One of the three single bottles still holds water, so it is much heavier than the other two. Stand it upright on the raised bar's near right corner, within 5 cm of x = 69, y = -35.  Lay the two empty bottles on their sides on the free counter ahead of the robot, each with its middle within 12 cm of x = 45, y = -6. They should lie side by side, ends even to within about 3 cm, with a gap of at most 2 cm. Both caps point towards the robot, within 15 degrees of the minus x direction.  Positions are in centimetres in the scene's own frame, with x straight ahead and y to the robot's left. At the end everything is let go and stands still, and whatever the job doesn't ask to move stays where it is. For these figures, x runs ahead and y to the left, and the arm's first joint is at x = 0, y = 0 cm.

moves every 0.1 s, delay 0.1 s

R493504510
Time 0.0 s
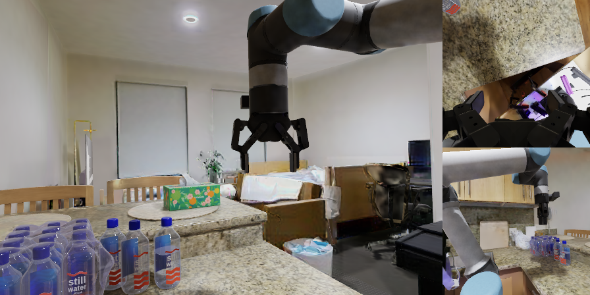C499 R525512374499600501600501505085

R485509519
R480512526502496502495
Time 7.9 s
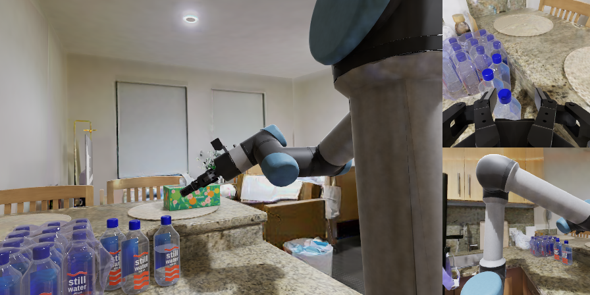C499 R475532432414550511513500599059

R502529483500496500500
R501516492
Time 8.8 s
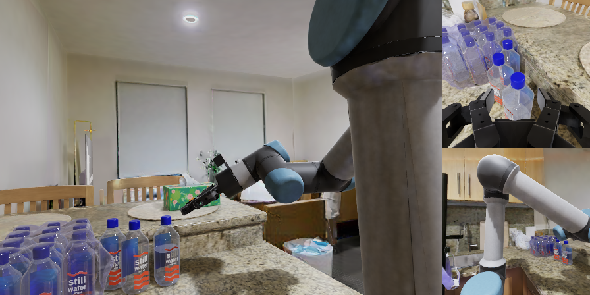C499 R476539428414550508509500600059

hold
R489507501
R478514503
R466520504
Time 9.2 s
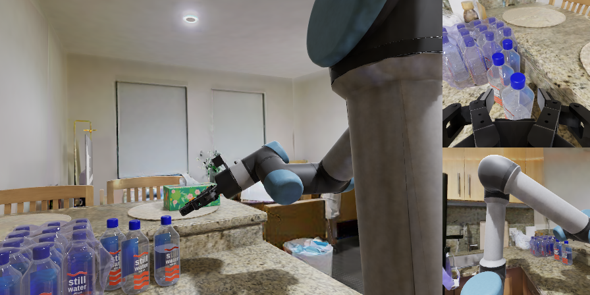C499 R472542428414550508509500600059

R463521505
R468518505500500500490
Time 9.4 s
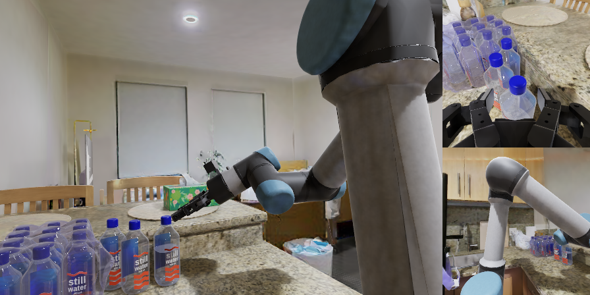C499 R466546429414550508509501600059

R476513504500500500490
R488506503500500499460
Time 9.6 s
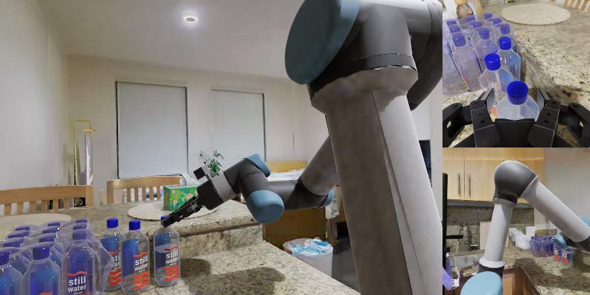C499 R461548430414550508509501600049

R495502501500500499460
R500499501500500500460
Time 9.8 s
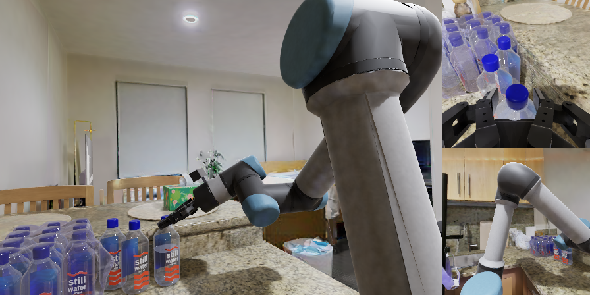C499 R460549430414550507509501600033

R500498500500500500467
R500499500500500500468
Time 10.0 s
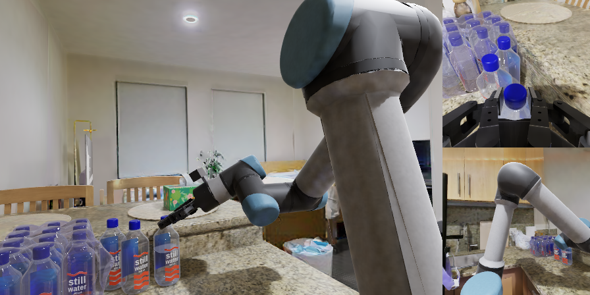C499 R460549430414550507509501600030

R500500500500500500469
R500492501500500500470
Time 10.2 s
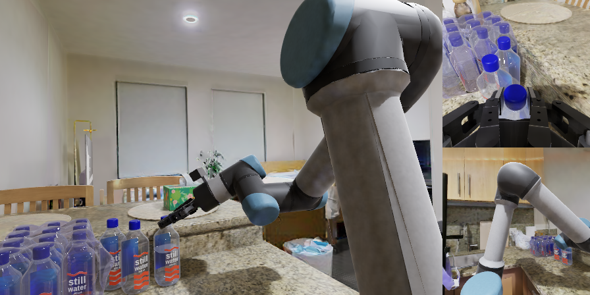C499 R460549430414550507509501600030

R500484500500500500470
R500479500
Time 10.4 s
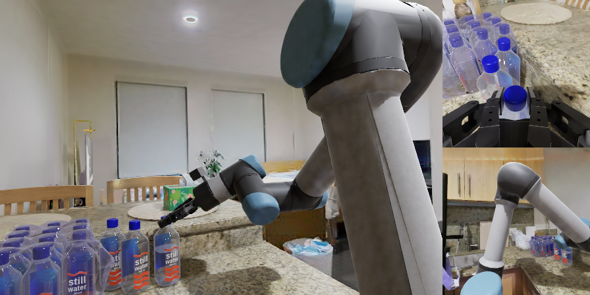C499 R460547430414550507509501600027

R500479500500500500473
R499485501501500500473
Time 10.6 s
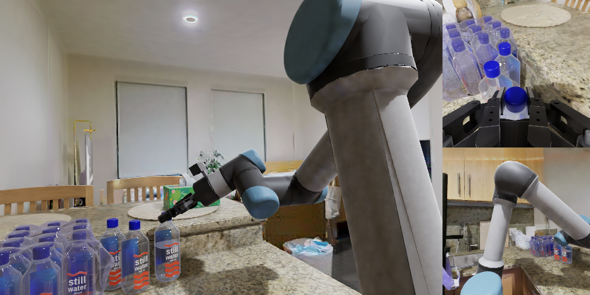C499 R460544430414550507509502600027

R499491501501500500473
R499496500
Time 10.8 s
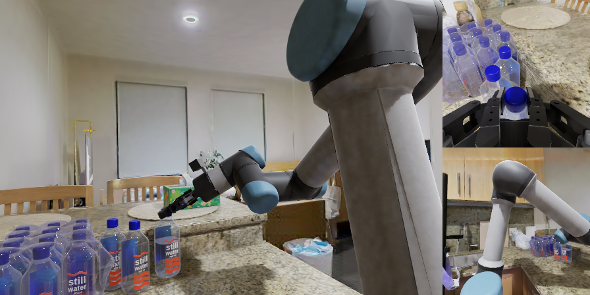C499 R460542430414551507509501600027

R500496500
R500496500
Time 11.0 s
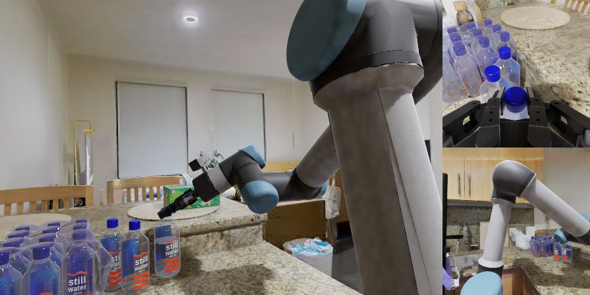C499 R460542430414551507509501600027

R500496500
R500497500
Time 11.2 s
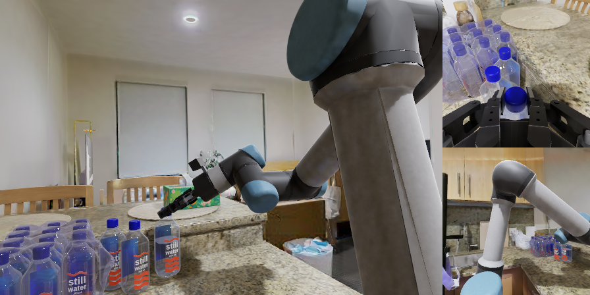C499 R460542430414551507509501600027

hold
hold
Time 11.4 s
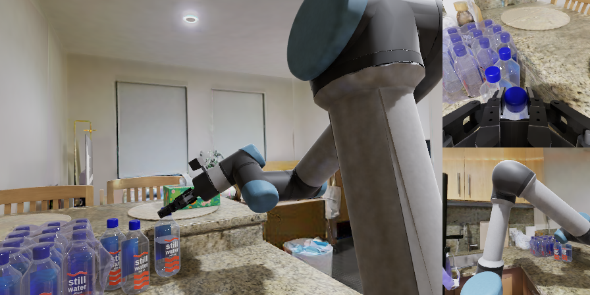C499 R460542430414550507509501600027

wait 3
R502490503
R505480507500501500490
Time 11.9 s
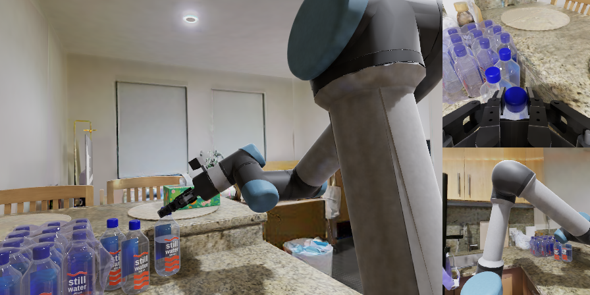C499 R460541430414550507509501600027

R510461513500504500490
R513451516500506500490
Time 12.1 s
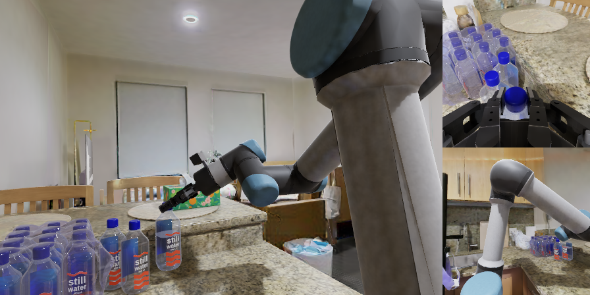C499 R461535432414550509510501599027

R519444524500508500490
R524445530500508500490
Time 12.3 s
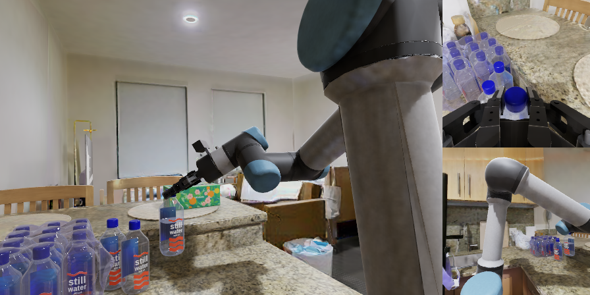C499 R464525436414550513515501599027

R532454539500509500490
R537462544500509500490
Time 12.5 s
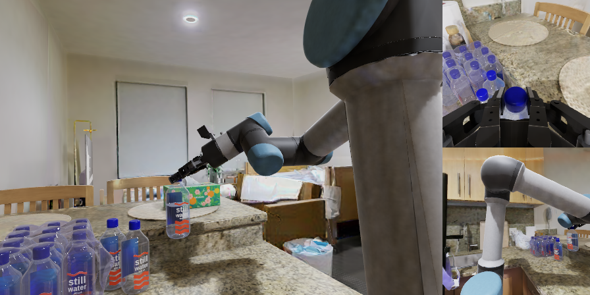C499 R469515442415550517520500598027

R542478550500509500490
R544487553500509500490
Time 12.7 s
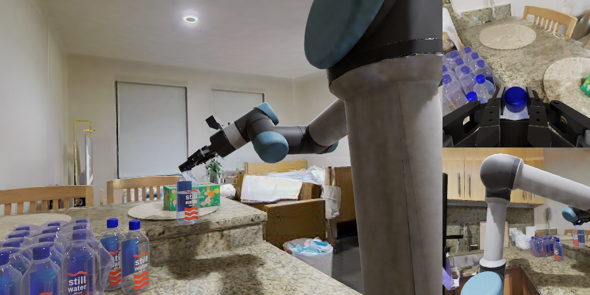C499 R476509451416550522526500597027

R545498555499509500490
R545501555499510500490
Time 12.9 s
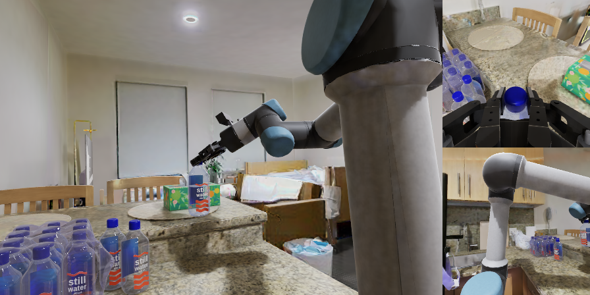C499 R485508461418550527531500595027

R545503556499509500490
R545504556499509500490
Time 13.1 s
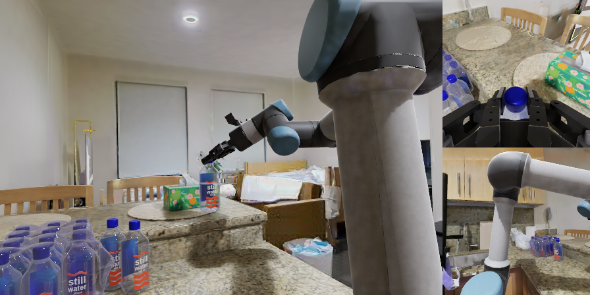C499 R493508470419550532537500593027

R546504556499509500490
R545505555499509500490
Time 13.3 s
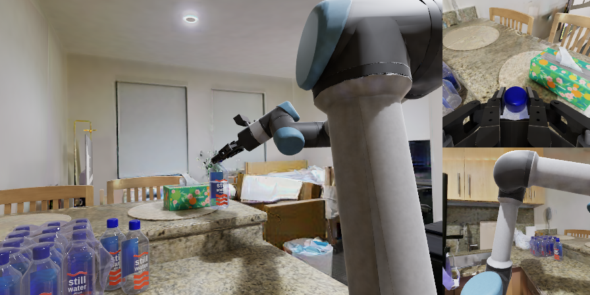C499 R501508481421550536542501591027

R543505552500508499490
R540507549500507499490
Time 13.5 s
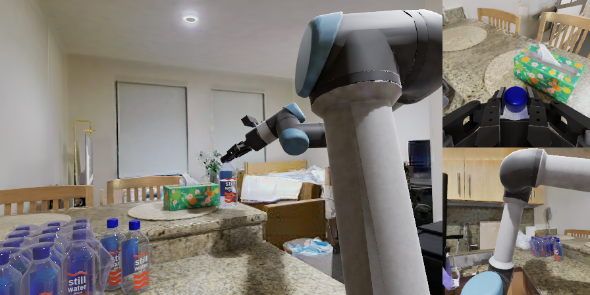C499 R509508490423550540547500588027

R532515539499505500490
R527523532
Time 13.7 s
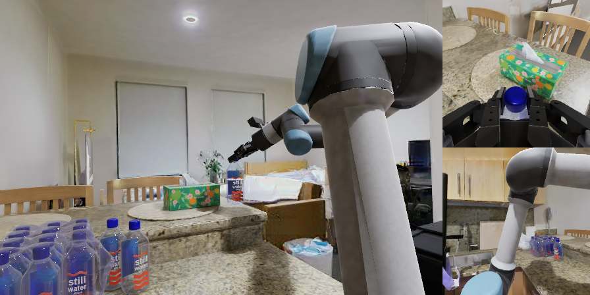C499 R515509498425550543550500587027

R517528520
R512528514
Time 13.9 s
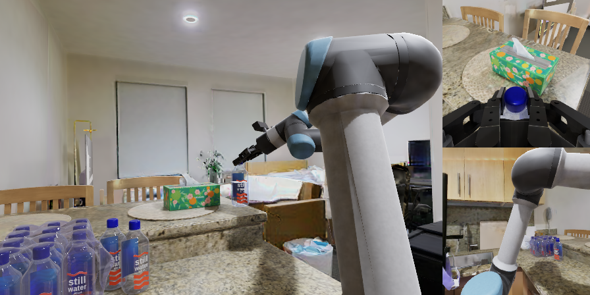C499 R519513502425550543550501586027

R505524507
R503519505
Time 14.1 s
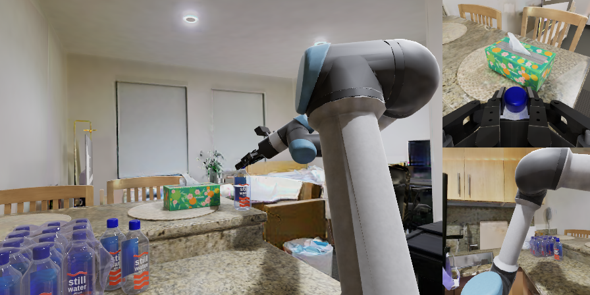C499 R520517504425550543550500586027

R501512502
R501509501
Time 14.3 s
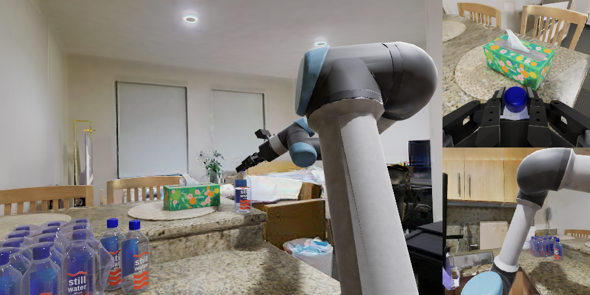C499 R520519504425550543550500586027

R501506501
R501506501
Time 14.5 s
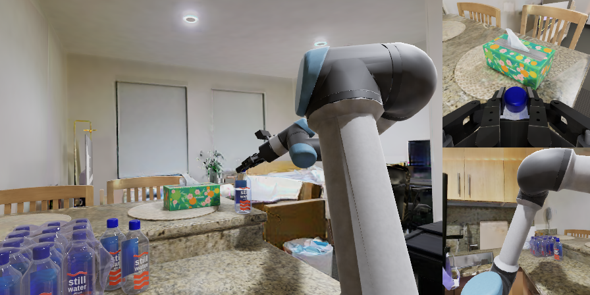C499 R520519504425550543550500586027

R501506501
R501506500
R501504500
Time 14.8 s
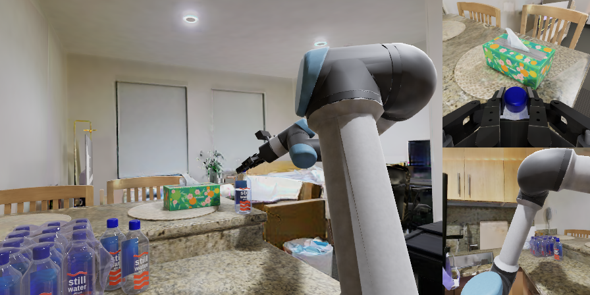C499 R520519504425550543550500586027

R501504500
R500504500
R500504500499500500533
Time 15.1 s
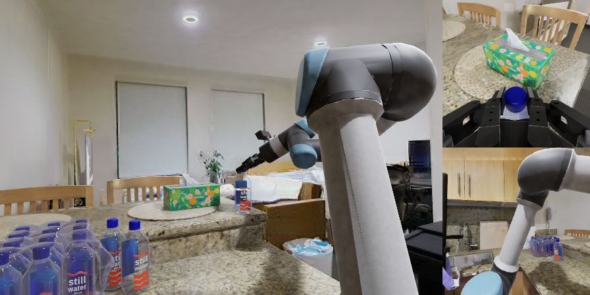C499 R520519504425550543550500586027

R500504500499500499533
R500504500499500499533
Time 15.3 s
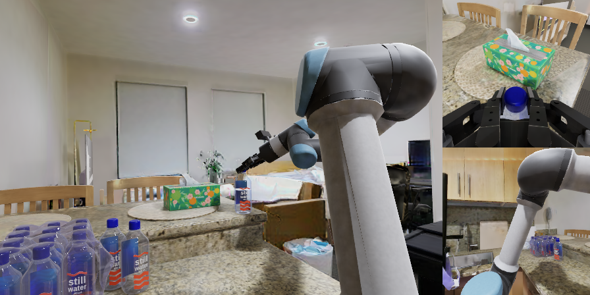C499 R520519504425550543550501586036

R500504501500500500523
R508496496500500500511
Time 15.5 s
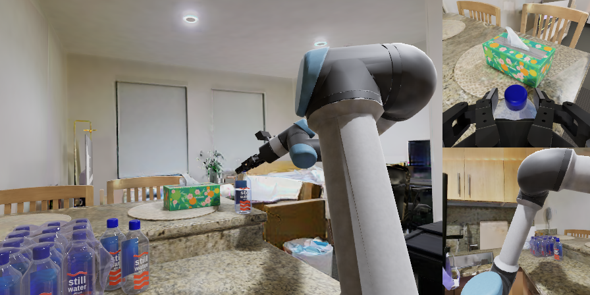C499 R520520504425550543550501586059

R516491491
R522484475
